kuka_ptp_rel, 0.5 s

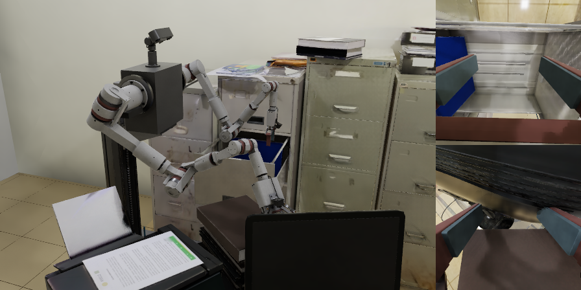R joints 145 -96 -64 -73 -39 82 14, 725 -520 300, 48 -43 -76, -67 -74 -1, 69. L joints -119 -88 102 -113 -12 142 -19, 467 395 273, -2 0 -100, -1 -100 0, 78. Camera 902 -1615 1007, -32 88 -34, 94 34 0

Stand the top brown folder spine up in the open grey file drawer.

R: PTP_REL {A1 -2.23, A2 -0.42, A3 -1.47, A4 -2.30, A5 0.66, A6 0.81, A7 0.77}
R: GRIP(68.6)
